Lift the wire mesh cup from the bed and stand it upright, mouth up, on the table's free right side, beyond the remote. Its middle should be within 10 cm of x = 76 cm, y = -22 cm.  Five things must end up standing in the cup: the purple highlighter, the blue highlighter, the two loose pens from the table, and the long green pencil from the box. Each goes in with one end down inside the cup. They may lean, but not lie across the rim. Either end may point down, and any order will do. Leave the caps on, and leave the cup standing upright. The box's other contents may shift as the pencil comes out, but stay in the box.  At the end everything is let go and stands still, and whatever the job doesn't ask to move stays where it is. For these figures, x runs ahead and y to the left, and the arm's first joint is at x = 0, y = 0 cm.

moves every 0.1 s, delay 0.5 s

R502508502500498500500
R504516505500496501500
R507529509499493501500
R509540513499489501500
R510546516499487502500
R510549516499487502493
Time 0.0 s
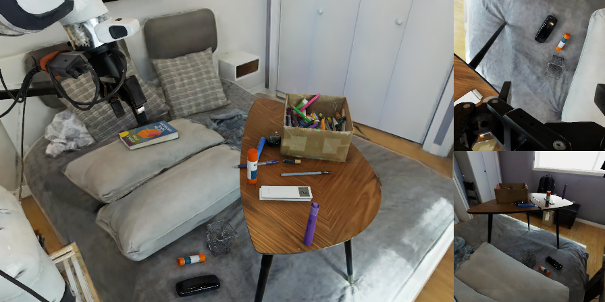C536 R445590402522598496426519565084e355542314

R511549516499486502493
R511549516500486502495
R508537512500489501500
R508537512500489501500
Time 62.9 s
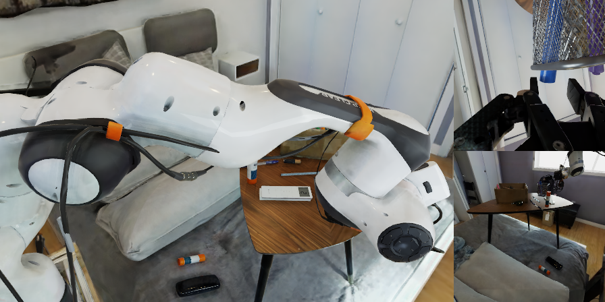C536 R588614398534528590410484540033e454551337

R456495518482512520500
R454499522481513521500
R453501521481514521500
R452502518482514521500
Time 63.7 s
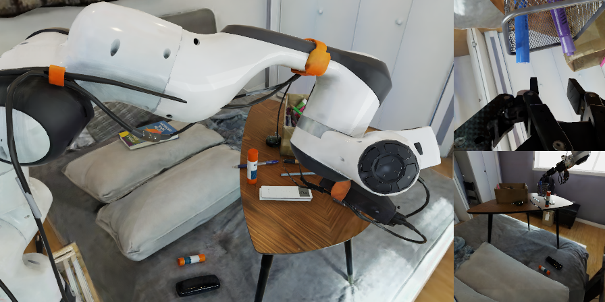C536 R579606398537552577421474556033e441540342

R452509518482516519500
R453513518483515518500
R452516518484514518500
R461515509487512515500
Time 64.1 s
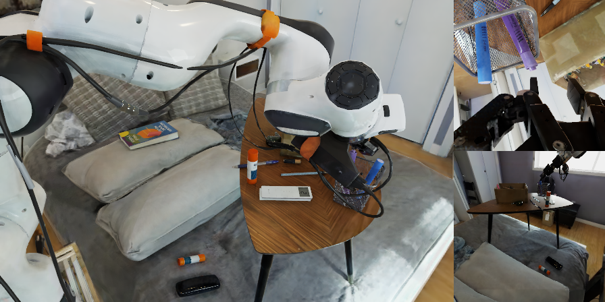C536 R568606407533571562434471569033e432536348

R463517507488511514500
R464520507487511515500
R466520508488510514500
R467523511488510514500
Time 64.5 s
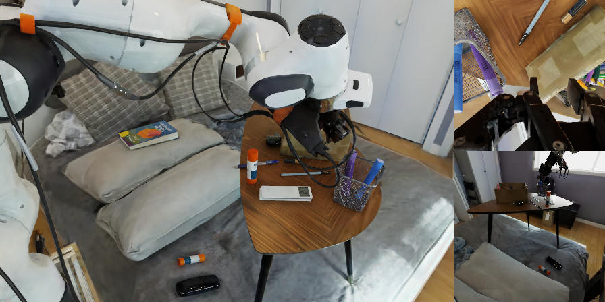C536 R557608417527585544449474582033e428534351

R469526514487510513500
R470530514487510513500
R479524509489508510500
R481525508490508509500
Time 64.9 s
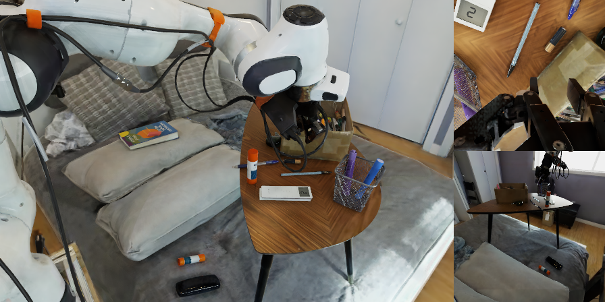C536 R547613423519593532461477589033e426534354

R483525505490508509500
R483525504491507509500
R484522504491506508500
R488520501492505506500
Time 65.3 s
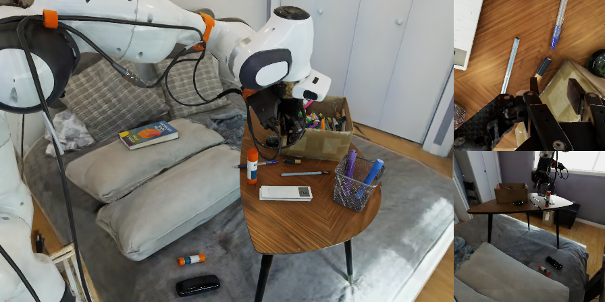C536 R537621429510597522470482594033e427535357

R491517498493504504500
R493514496494504503500
R494512494495503503500
R495510494495503503500
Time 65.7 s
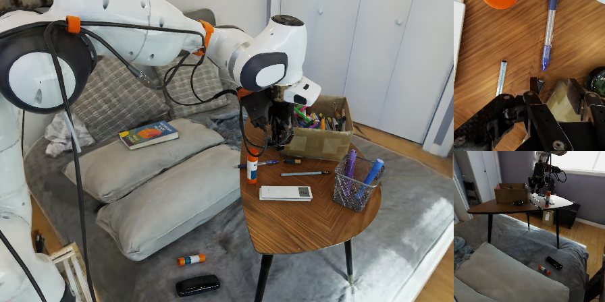C536 R532628434503599516477486596033e430537361

R495508493495503502500
R496509493495502502500
R496509493496502501500
R497508493496502501500
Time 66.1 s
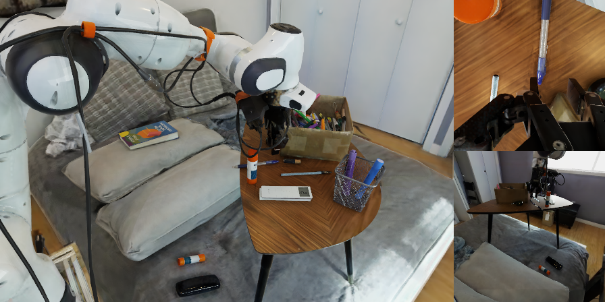C536 R530633436500599513479488597033e432539363

R497506493496502501500
R498503493496502500500
R498502493496502500500
R498501493497502500500
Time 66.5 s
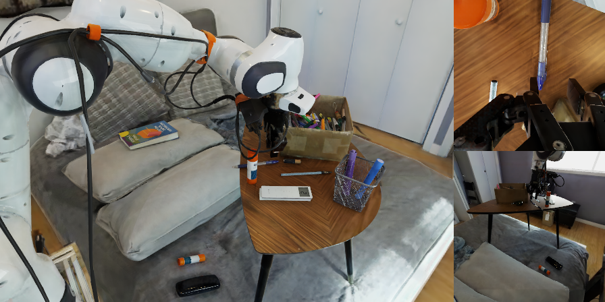C536 R529636436499599512480488597033e433540363

R498501493497502500500
R498501493497501500500
R498501494
R497501495
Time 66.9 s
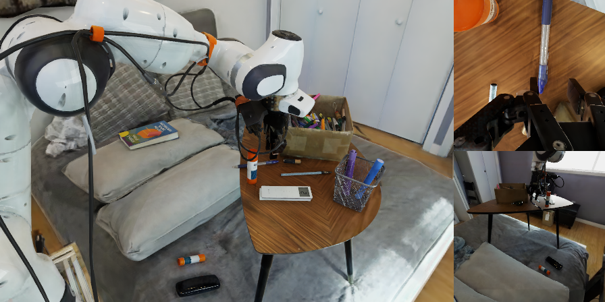C536 R529637436498599511480489597033e434540364

R497500496
R497500497
R498499498
R498499499
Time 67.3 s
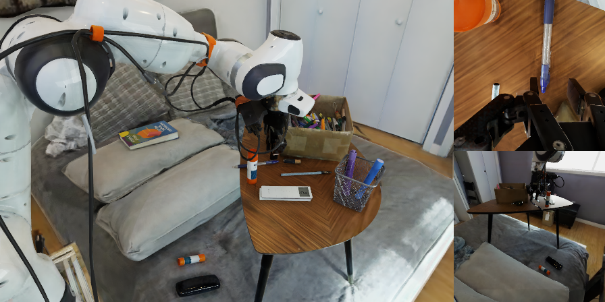C536 R529637436499600510482490598033e434540364

R498499500
R498499500
R498499500
hold
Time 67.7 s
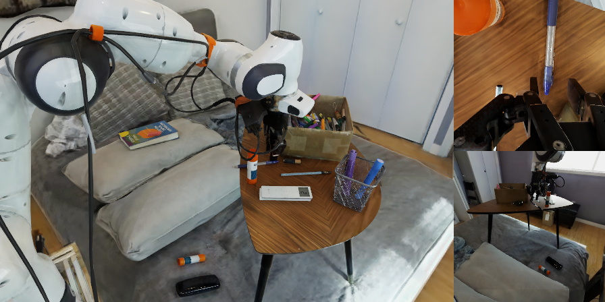C536 R529638435499600508482492598033e434540364

hold
hold
hold
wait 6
R501503500500500500494
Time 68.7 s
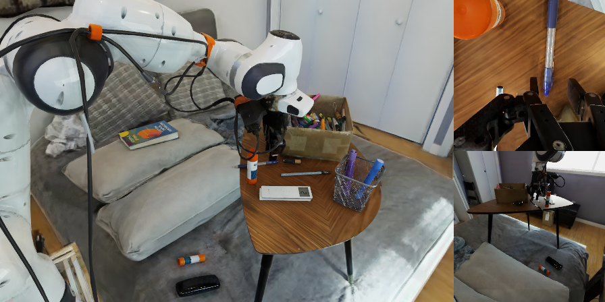C536 R528637435499600508482492598033e433540364

R501507501500500500494
R501514501500500500495
R501519502
R503519503
R505518505
R507516505
R508514506
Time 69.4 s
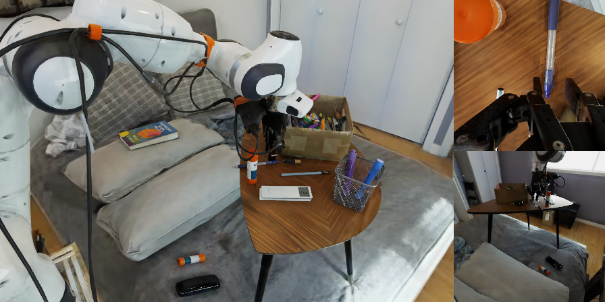C536 R528638434498600508482492598027e433540364

R508512506
R508511506
R508509506
R508508506
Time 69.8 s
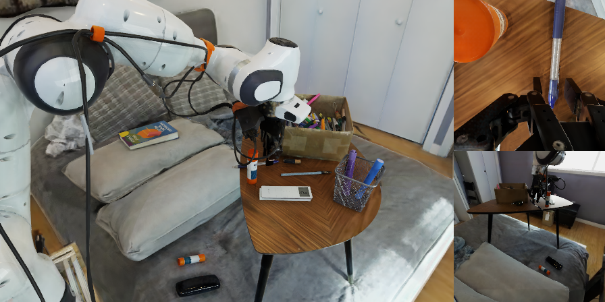C536 R526642433497600507482493598027e433540364

R508507506501500498474
R508506505501500498474
R507506504501500499477
R505504503501500500487
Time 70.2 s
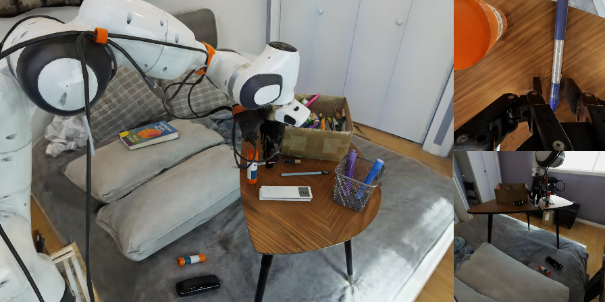C536 R526644433497600507482493598027e434540365

R504503502501500500490
R504503502501500500489
R504503502501500500489
R503503502
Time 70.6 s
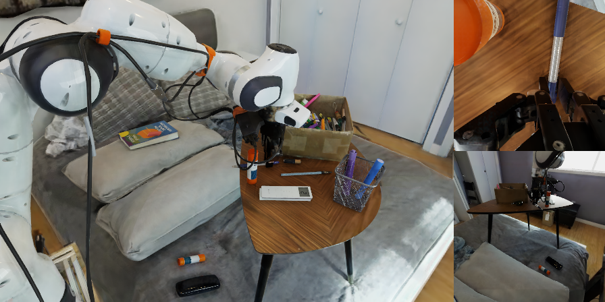C536 R527645434498600508482492598013e434541365

R502503501
R501503500
R500503500
R499497499
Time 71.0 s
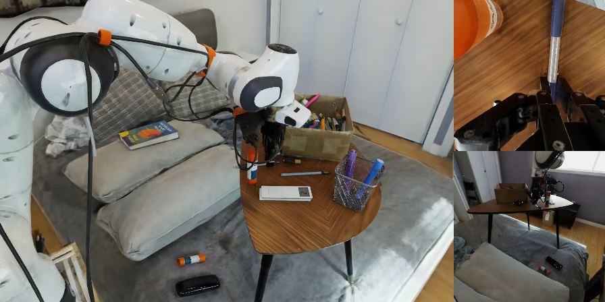C536 R528645434499600508482492598011e434541365

R499490499
R500474499
R500459498500499500490
R501438495502498497490
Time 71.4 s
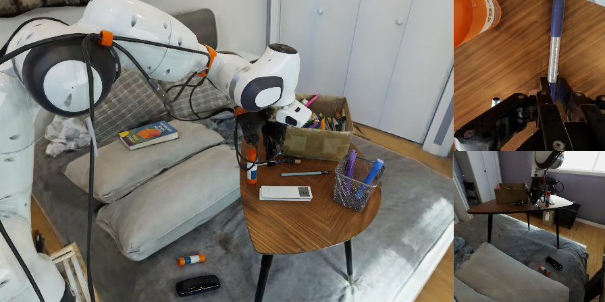C536 R529645435499600508482492598011e435541365

R500422490503496495490
R499411486504495492490
R494430485503495495490
R493431484503494494490
R495431484504493492490
R499424483506492490490
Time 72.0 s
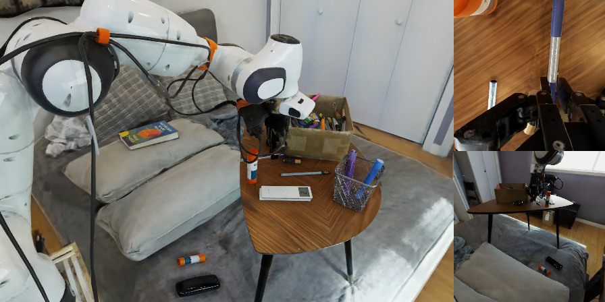C536 R532637437502599510481490598011e434540365

R504420479508490486490
R509421477511489483490
R513435475512488481490
R514451473512488480490
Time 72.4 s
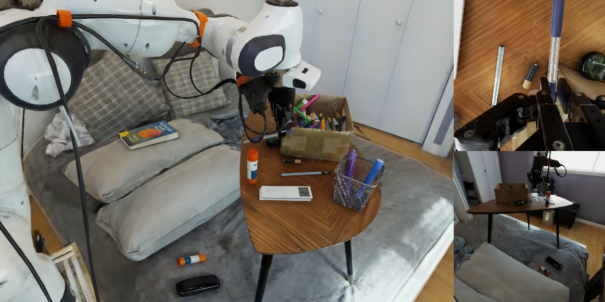C536 R535617435511598515476488596011e427536360

R514470471512488479490
R514482470512488478490
R515490469512488478490
R515493467511488478490
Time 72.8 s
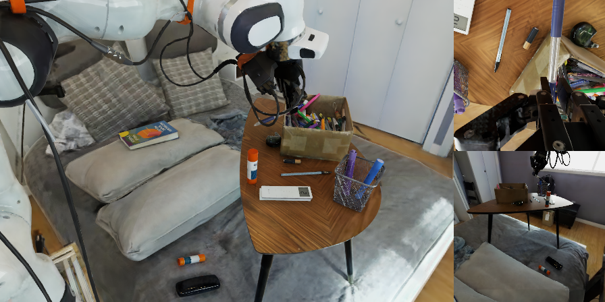C536 R541596431524594524466485593011e421532355

R516492467511488478490
R518490467510488477490
R521487468511488476490
R524486469510488476490
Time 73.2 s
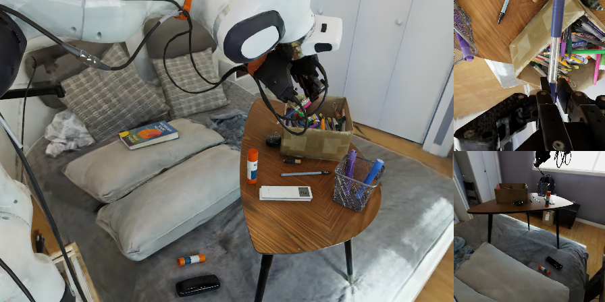C536 R551587425540582540452481586011e417530351

R516488479507491482490
R517487483506491484490
R516484490506491485490
R517481493507490486490
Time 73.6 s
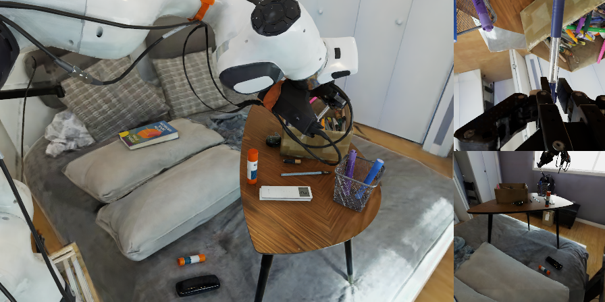C536 R560587416551566555440482578011e416530349

R514481495507491488490
R512480496506492489490
R510480498506493490490
R507480500505493491490
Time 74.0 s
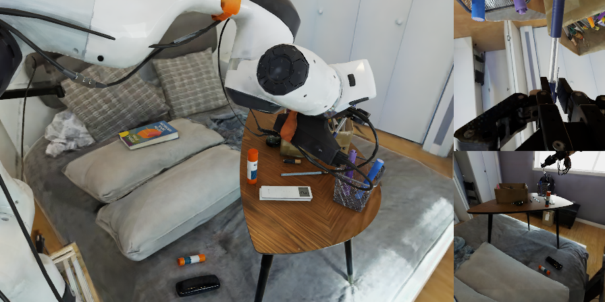C536 R567587407558552563432488572011e419530349

R506480501505494492490
R505480501505494492490
R503480502505494493490
R503480501504494493490
